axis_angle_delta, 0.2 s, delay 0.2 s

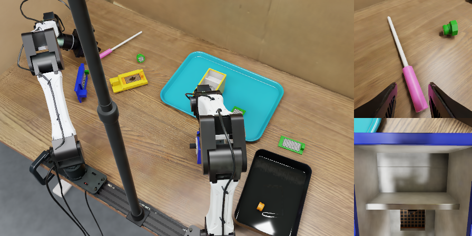R 301 -100 58, 14 -23 -96, -85 -53 0, 89. L 460 525 64, 68 -49 -54, -57 -82 1, 35. Camera -259 -285 1067, 48 29 -83, 51 -86 -1

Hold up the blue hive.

right position: 0.0 0.0 0.0; rotation: -0.53 -0.83 -0.20 0.1; gripper: 2.8
left gripper: 3.6
